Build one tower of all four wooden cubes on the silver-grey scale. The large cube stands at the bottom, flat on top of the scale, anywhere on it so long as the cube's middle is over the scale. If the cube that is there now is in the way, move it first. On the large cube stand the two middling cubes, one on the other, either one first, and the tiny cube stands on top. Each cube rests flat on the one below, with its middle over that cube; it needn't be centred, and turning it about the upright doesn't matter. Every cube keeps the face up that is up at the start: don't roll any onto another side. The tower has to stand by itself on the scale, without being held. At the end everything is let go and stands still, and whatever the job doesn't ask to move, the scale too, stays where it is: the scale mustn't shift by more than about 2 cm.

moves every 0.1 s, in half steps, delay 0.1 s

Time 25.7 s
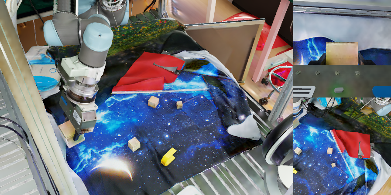C548 R436714404466591478555500417060

R637460652
R639478661
R638490667
R636496668
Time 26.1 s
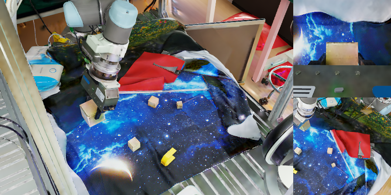C548 R453708422466591478555500417060

R636500671
R636500671
R636502671
R636502671
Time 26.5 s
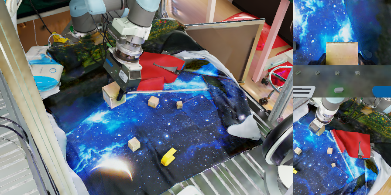C548 R468708439466591478555500417060

R636502671
R636502671
R636502671
R637502670
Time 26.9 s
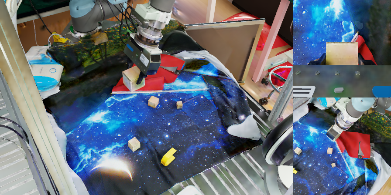C548 R487709462466591478555500417060

R637502670
R639502668
R631506662
R625508654
